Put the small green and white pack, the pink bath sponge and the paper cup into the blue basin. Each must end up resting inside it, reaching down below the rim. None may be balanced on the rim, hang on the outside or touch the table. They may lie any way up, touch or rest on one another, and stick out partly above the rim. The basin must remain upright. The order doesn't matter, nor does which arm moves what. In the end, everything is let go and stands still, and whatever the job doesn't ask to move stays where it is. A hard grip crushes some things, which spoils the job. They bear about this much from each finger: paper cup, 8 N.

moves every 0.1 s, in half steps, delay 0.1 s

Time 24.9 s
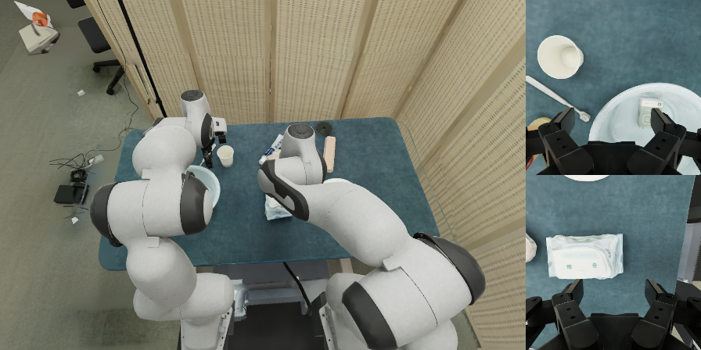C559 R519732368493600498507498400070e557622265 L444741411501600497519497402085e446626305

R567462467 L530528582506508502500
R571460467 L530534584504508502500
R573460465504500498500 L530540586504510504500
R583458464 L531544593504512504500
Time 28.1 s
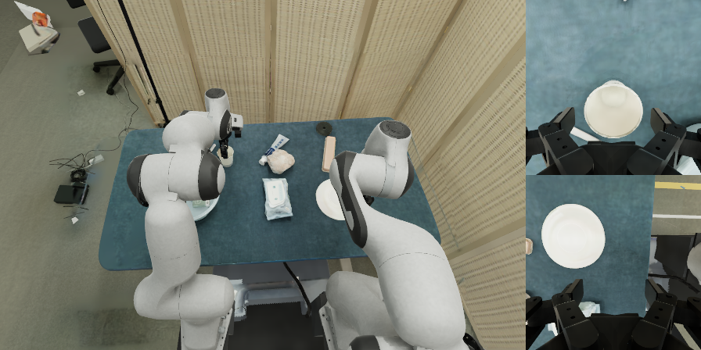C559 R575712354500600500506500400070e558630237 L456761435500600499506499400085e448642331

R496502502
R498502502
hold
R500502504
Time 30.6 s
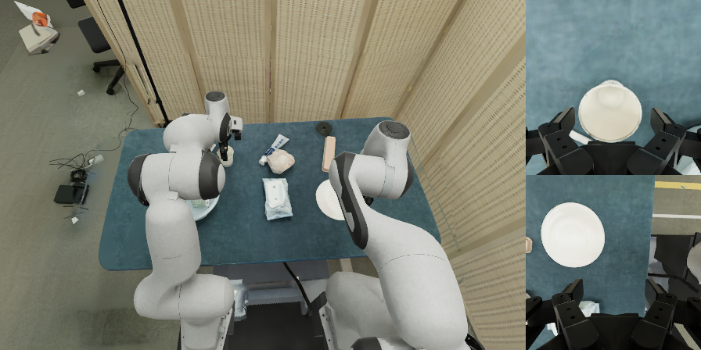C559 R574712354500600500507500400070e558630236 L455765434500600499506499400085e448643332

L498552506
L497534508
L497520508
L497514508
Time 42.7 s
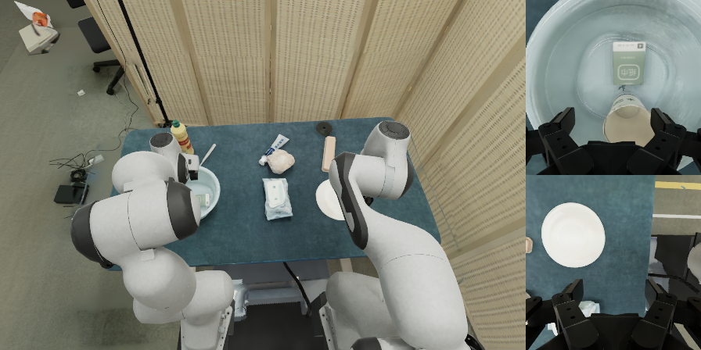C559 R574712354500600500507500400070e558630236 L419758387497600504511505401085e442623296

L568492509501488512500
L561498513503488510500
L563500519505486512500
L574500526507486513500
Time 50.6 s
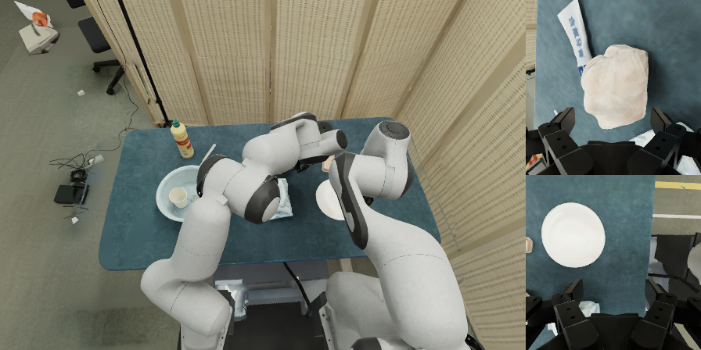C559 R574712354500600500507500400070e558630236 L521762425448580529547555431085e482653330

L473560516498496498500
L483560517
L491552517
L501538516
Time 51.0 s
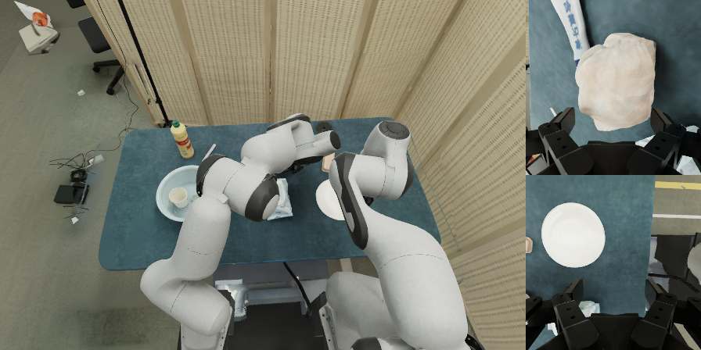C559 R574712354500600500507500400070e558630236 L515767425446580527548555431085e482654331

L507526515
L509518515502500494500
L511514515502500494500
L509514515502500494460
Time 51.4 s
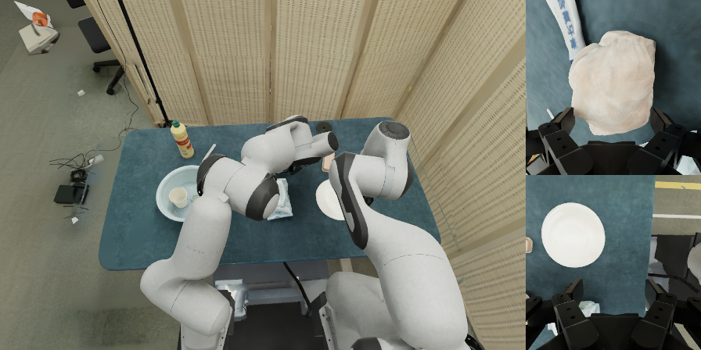C559 R574712354500600500507500400070e558630236 L515770426447580527548555431085e482655332

L507514513502500496460
L505512510500500498460
L506514506500500498460
L506514504500500498460
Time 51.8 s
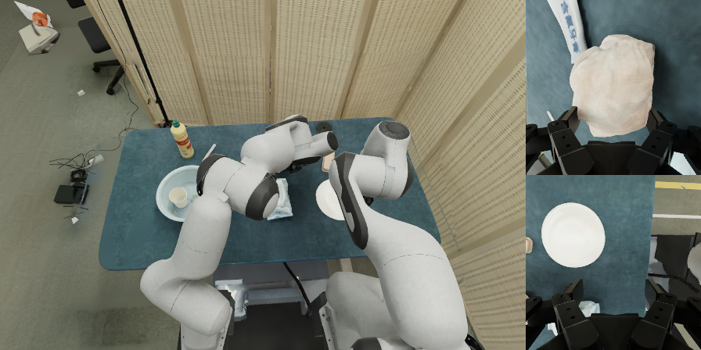C559 R574712354500600500507500400070e558630236 L515770427448581528549555432073e482655332

L506512502498500498460
L504512502
L504512502
L504512500
L504512500
L504496500
L504480500
L504454498
L504430496
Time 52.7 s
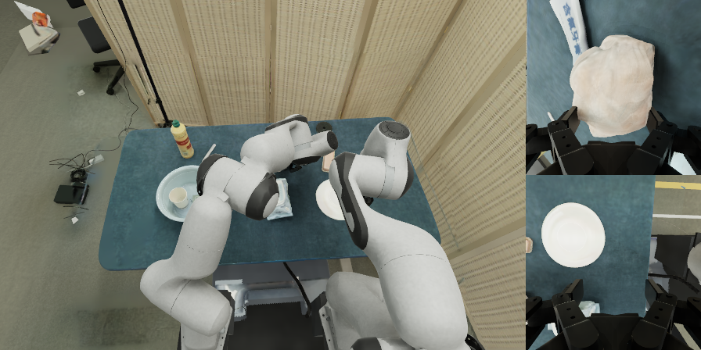C559 R574712354500600500507500400070e558630236 L515769428448581528549555432073e482656332

L502416494
L499406488
L495424482494500504490
L494446477494500504490
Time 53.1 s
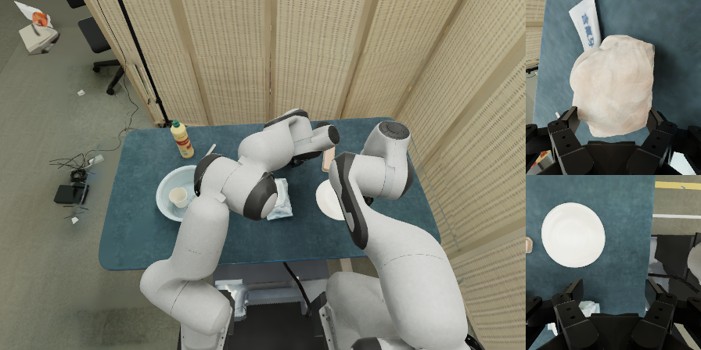C559 R574712354500600500507500400070e558630236 L516762430450581530550556433073e481653331

L494468475492500503490
L492480473490500503490
L490482473490500503490
L490482473492500503490
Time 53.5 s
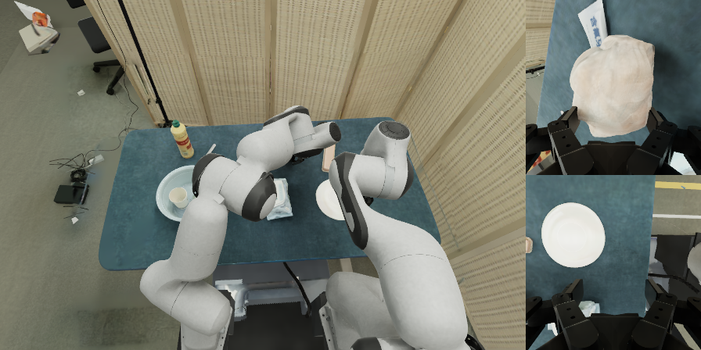C559 R574712354500600500507500400070e558630236 L517759430450581530550556433073e480652330

L492480477494500504490
L495482484
L497486490
L496494494
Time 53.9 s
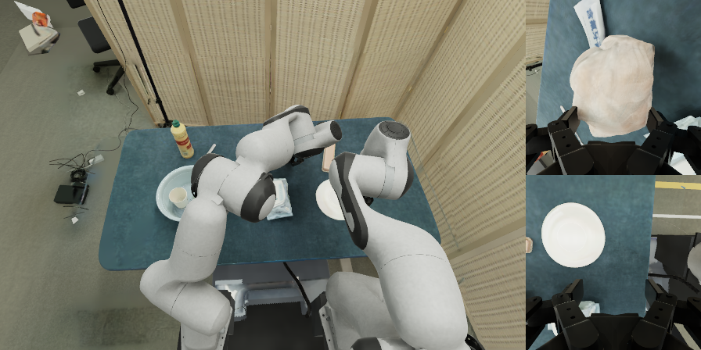C559 R574712354500600500507500400070e558630236 L516757428448581528549554432073e480650329

hold
L498504500
L500506502
L502504504
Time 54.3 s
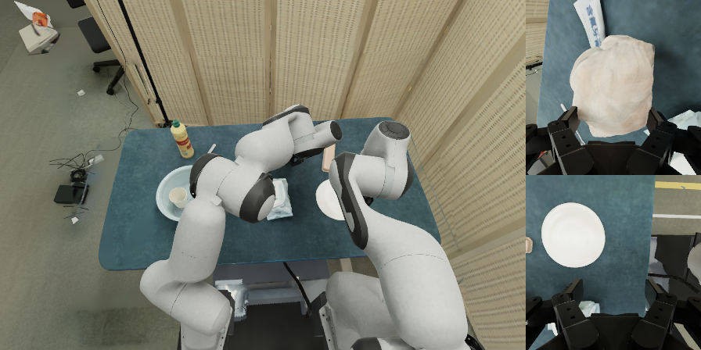C559 R574712354500600500507500400070e558630236 L515756427448581527549554431073e479649328

L502502506
L502502506
L502502506
L504502504
L504502504
L504502504
L504502504
L504502504
L504502504
L504502504
L504502504
L502476504
L498448502
L465426481501492492490
L433408459499486484490
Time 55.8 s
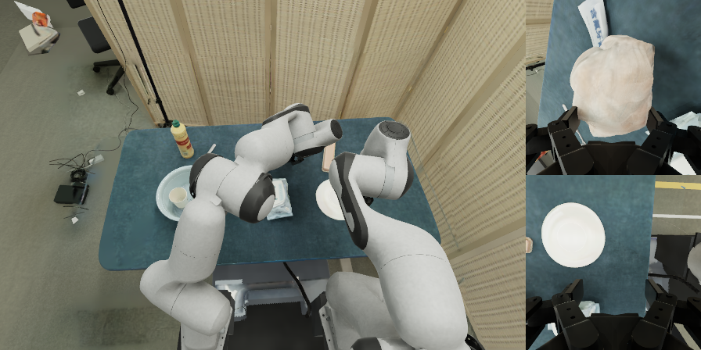C559 R574712354500600500507500400070e558630236 L516754428449581528550554432073e478648328

L406418441497484480490
L391438430497484480490
L391460424497486480490
L421480432497492486490
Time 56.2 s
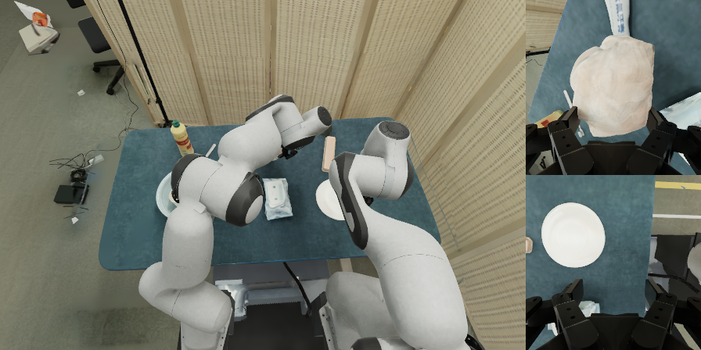C559 R574712354500600500507500400070e558630236 L506743425454586524561550438073e471639321

L427490430497492486490
L427494428497492484490
L417494426497490480490
L430492439499492486490
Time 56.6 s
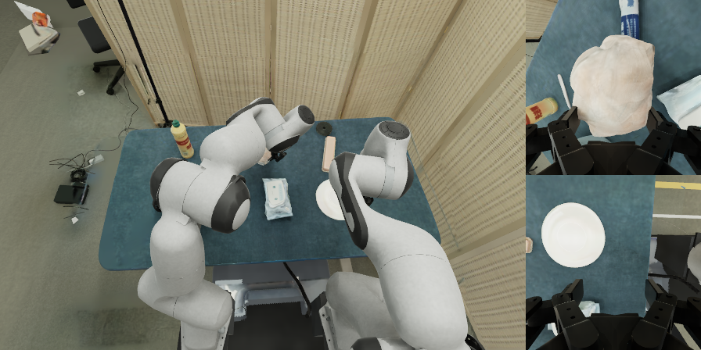C559 R574712354500600500507500400070e558630236 L495742419460589520569544442073e464633314

L424488438499492486490
L423486434497490484490
L417488428497488480490
L432490439497492486490
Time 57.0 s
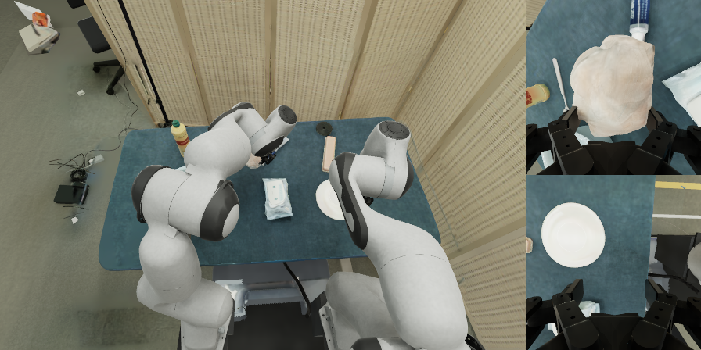C559 R574712354500600500507500400070e558630236 L485741413466592517576538447073e459628308

L428490439497492486490
L427490434497490484490
L419492430497488482490
L434492441499492486490
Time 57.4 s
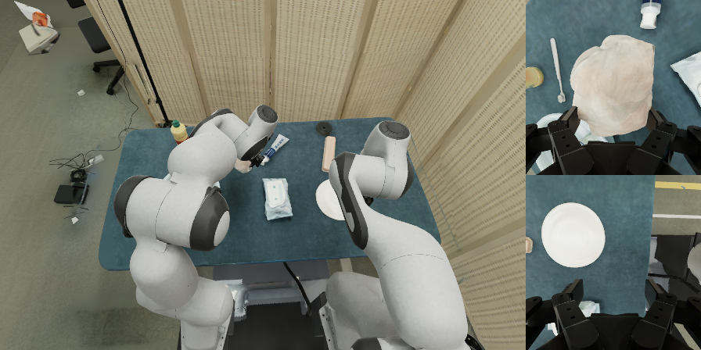C559 R574712354500600500507500400070e558630236 L475740407472595513583531453073e455625301

L432492439499492486490
L431492435497490484490
L423492430495488482490
L438494441497492486490
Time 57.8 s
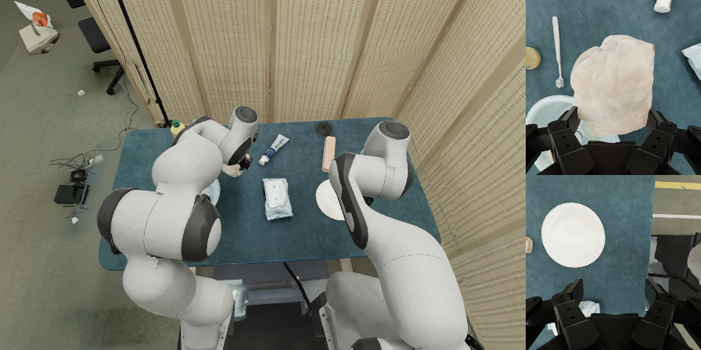C559 R574712354500600500507500400070e558630236 L465739401479597510588524459073e451622294

L434494441499492486490
L434494437497490486490
L427494432497488484490
L442496444497492488490
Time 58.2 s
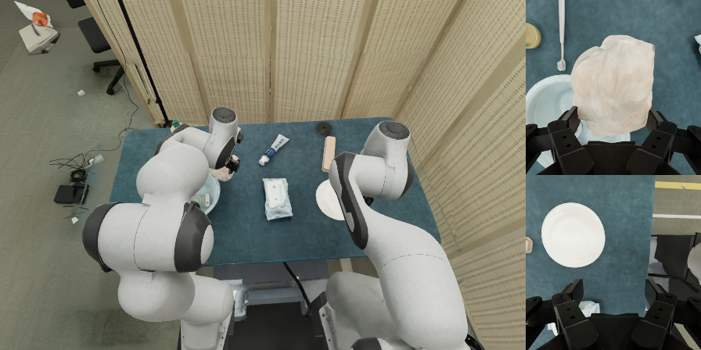C559 R574712354500600500507500400070e558630236 L454738396485599507592517465073e448621288

L438498441497490486490
L436500437495490486490
L429502431493488483490
L444502440495492488490
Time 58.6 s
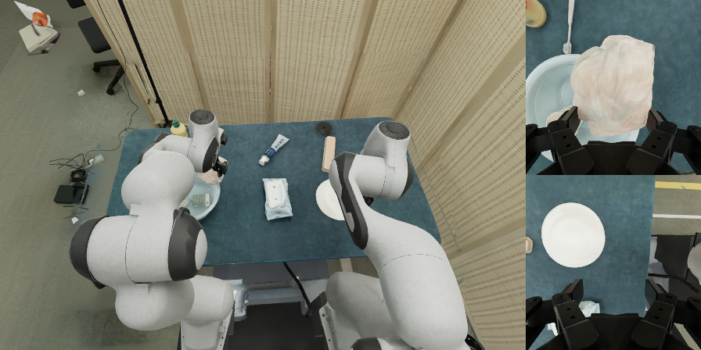C559 R574712354500600500507500400070e558630236 L444737391491599505596510472073e446620283

L448518440495492488490
L452536438493490487490
L454546440493490487490
L469564454495494490490
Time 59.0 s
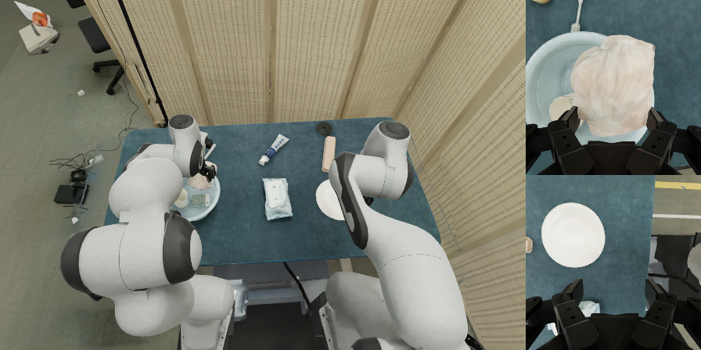C559 R574712354500600500507500400070e558630236 L435740385497600502598504479073e444620280

L484572469498500494490
L499576480
L505572486
L505562488
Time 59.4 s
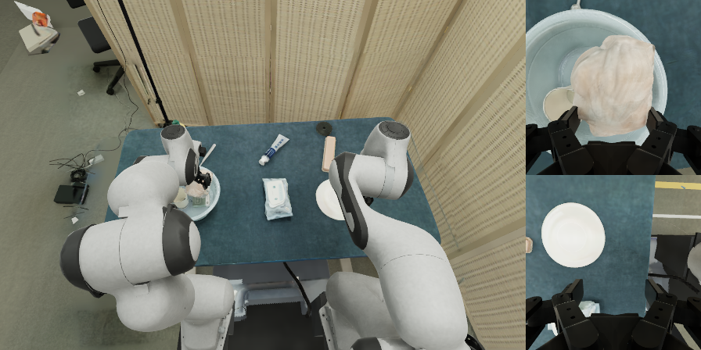C559 R574712354500600500507500400070e558630236 L431748381499600501598501482073e443621283

L505546490
L505538490
L507532488
L507530488
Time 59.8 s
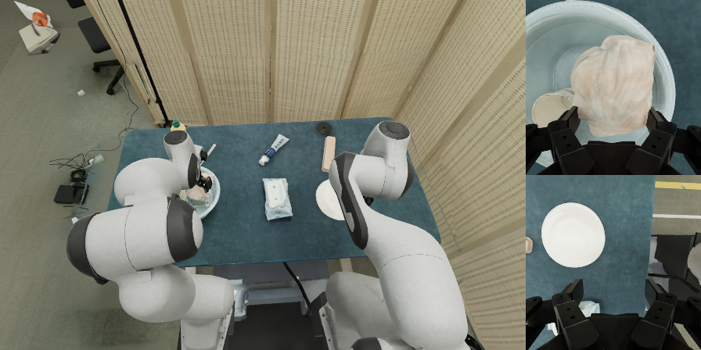C559 R574712354500600500507500400070e558630236 L431754382499600500598501482073e444621288

L507530486
L507530486
L507530486
L507530486
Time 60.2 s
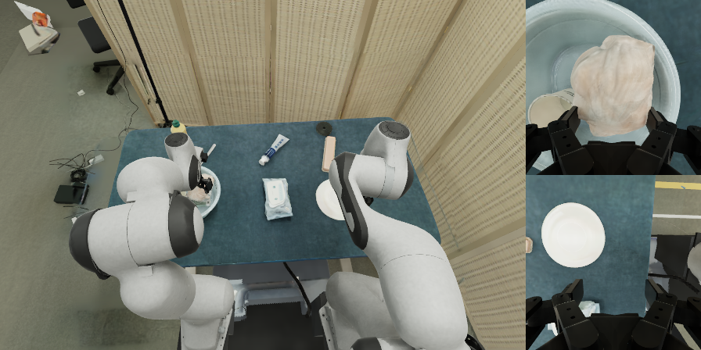C559 R574712354500600500507500400070e558630236 L431757382499600501598501482073e444622290

L507524486
L507518486
L507514486498504498514
L507512488500504498512
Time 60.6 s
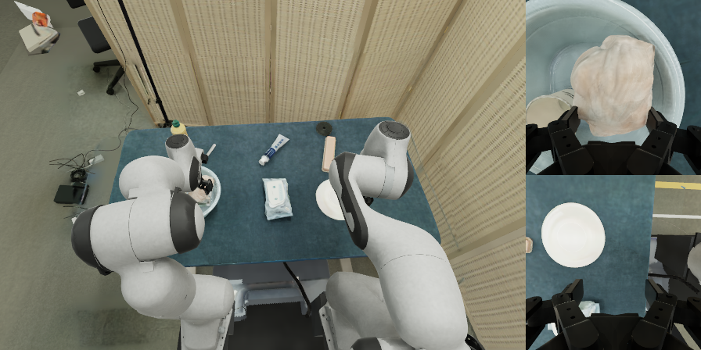C559 R574712354500600500507500400070e558630236 L431759382499600500598501482073e444622292

L507510488500502498512
L507506492500502498506
L504504494
hold
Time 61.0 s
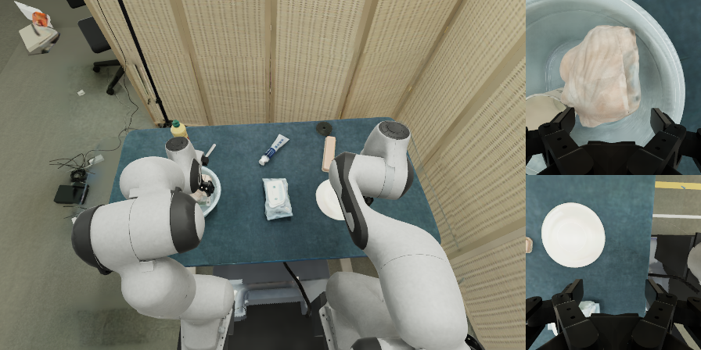C559 R574712354500600500507500400070e558630236 L432760380500600500598500480085e444622292

hold
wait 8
L500480500
L500462500
L500428500
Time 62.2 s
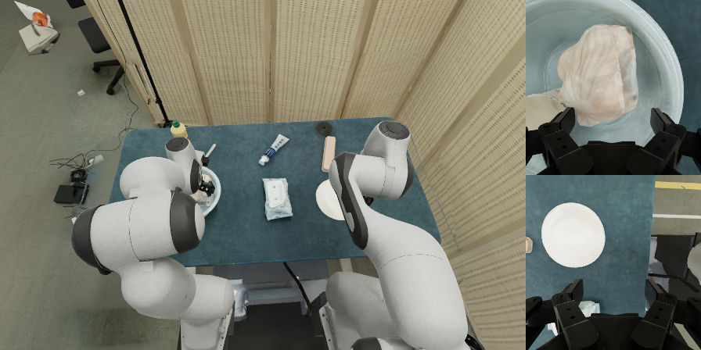C559 R574712354500600500507500400070e558630236 L432760380500600501598500480085e444622291

L500400498
L498376494
L497362492
L493376489
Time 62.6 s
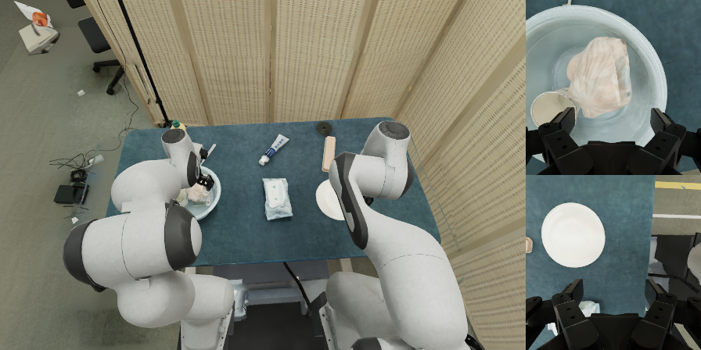C559 R574712354500600500507500400070e558630236 L433748382502600502598498479085e443621283

L489392487496498504500
L487432485494496506500
L485464485494496506500
L485486487493496508500
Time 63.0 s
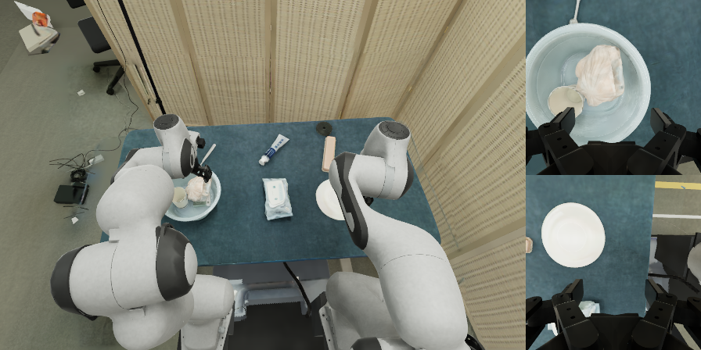C559 R574712354500600500507500400070e558630236 L434733382503600503598497478085e443620273

L483494487493496508500
L483496487493496508500
L483496487493496508500
L487494491494496506500
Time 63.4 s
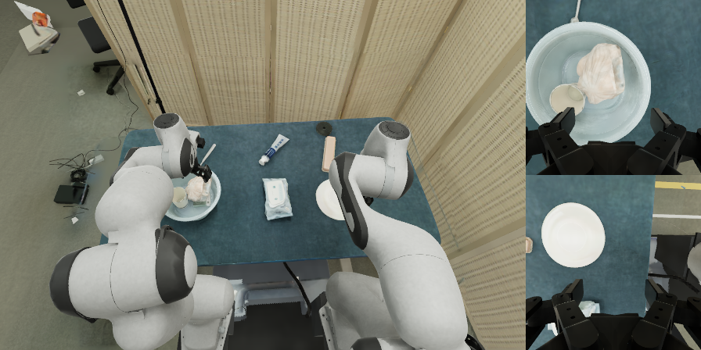C559 R574712354500600500507500400070e558630236 L433733381502600502598498479085e443620272

L490494495
L496494500
L498496502
hold
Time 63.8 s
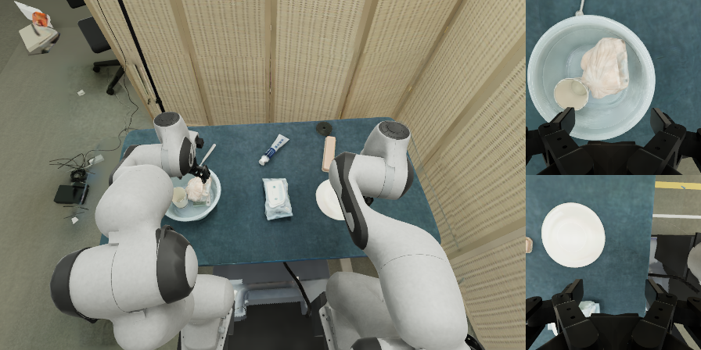C559 R574712354500600500507500400070e558630236 L432732380500600500598500480085e444620272

hold
hold
hold
hold
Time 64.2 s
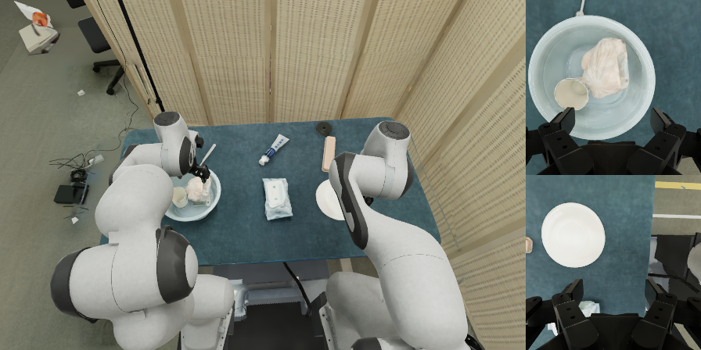C559 R574712354500600500507500400070e558630236 L432732380500600500598500480085e444620272

hold
hold
hold
hold
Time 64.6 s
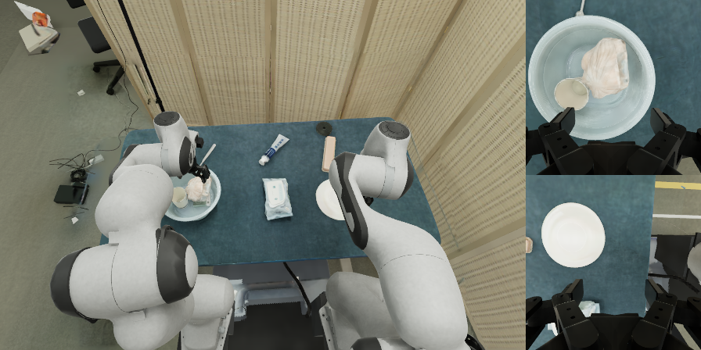C559 R574712354500600500507500400070e558630236 L432732380500600500598500480085e444620272

hold
hold
hold
hold
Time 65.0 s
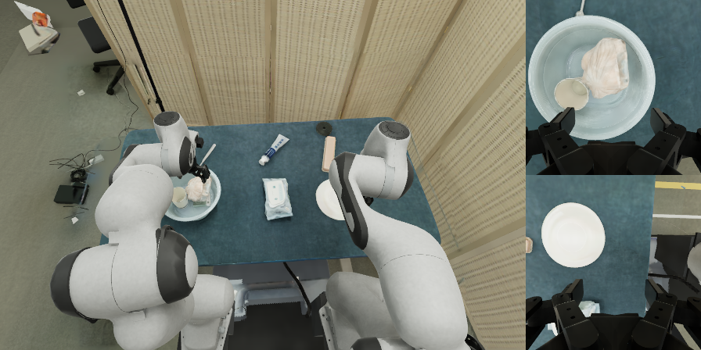C559 R574712354500600500507500400070e558630236 L432732380500600500598500480085e444620272

done
